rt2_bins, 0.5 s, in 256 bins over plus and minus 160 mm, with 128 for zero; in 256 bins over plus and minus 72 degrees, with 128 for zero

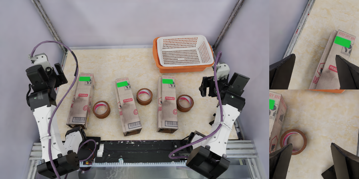R 263 -362 227, 80 15 -58, 20 -98 2, 70. L 252 409 296, 82 34 -46, 38 -92 0, 73. Camera -176 -26 961, 49 5 -87, 5 -100 -3

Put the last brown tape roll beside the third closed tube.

0 119 108 159 130 121 87 38 128 128 128 128 128 128 38
